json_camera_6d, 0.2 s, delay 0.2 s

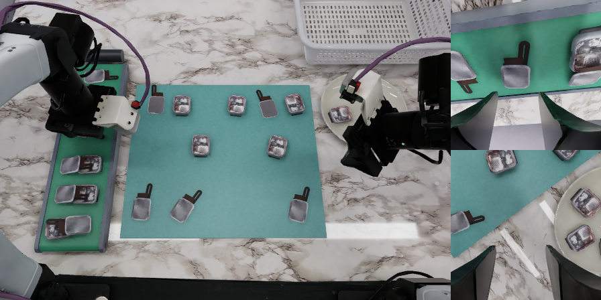R 232 -8 652, -53 -1 85, 57 -75 35, 59. L -296 -53 719, 1 41 91, -14 90 -40, 49. Camera 704, 1 -40 -92
{"right": {"position": [0.232, -0.008, 0.652], "rotation": [-0.626, -0.666, -0.405, 0.569, -0.746, 0.347], "gripper": 0.059}, "left": {"position": [-0.296, -0.053, 0.719], "rotation": [0.989, 0.128, -0.069, -0.145, 0.904, -0.402], "gripper": 0.049}}

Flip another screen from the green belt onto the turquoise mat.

{"right": {"position": [0.232, -0.008, 0.652], "rotation": [-0.626, -0.666, -0.405, 0.569, -0.746, 0.347], "gripper": 0.060}, "left": {"position": [-0.302, -0.053, 0.732], "rotation": [0.989, 0.143, -0.047, -0.150, 0.904, -0.401], "gripper": 0.048}}
